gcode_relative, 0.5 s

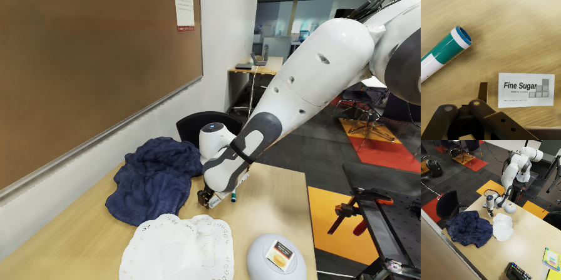R 648 -71 9, -2 -1 -100, 46 89 -1, 77. Camera 513 365 604, 27 -79 -55, -95 -32 -1

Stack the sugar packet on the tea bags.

G91 G1 X-0.6 Y-0.3 Z-7.9 A0.0 B0.1 C-0.1 S76.6
